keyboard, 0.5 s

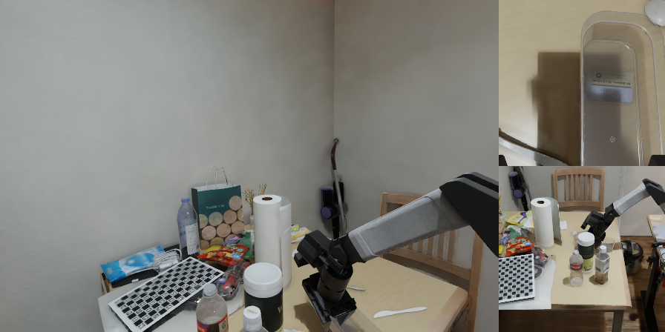R 186 478 532, -2 87 49, 95 -13 28, 38. Camera 518, -1 14 99, 100 4 0

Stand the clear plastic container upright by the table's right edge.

> d1 r4 s1 k1 x38
